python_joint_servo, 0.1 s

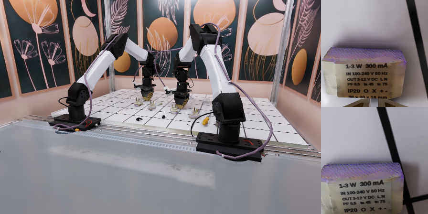R joints 35 129 99 -59 0 -40, 358 -66 15, 0 0 -100, 96 -27 0, 6. L joints -17 137 113 -65 0 -91, 442 169 18, 0 -1 -100, 96 -29 0, 0. Camera -599 -283 295, 91 32 -28, 33 -94 0
right.servo_j([0.611, 2.258, 1.728, -1.032, 0.004, -0.701])
right.gripper.move(0.006)
left.servo_j([-0.292, 2.398, 1.971, -1.139, 0.008, -1.587])
left.gripper.move(0.000)

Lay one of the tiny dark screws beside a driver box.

right.servo_j([0.606, 2.205, 1.748, -1.096, 0.002, -0.715])
right.gripper.move(0.019)
left.servo_j([-0.300, 2.322, 2.053, -1.278, 0.009, -1.586])
